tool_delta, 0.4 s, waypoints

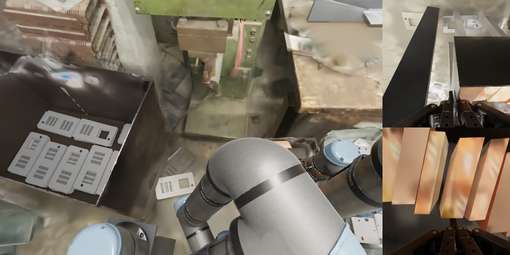R 351 882 218, -5 100 1, -18 -2 98, 0. L 250 860 -10, 65 76 -1, 1 0 100, 6. Camera 762, -6 88 47, 100 7 0

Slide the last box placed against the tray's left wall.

R489497463500500501540 L498500478500500500528
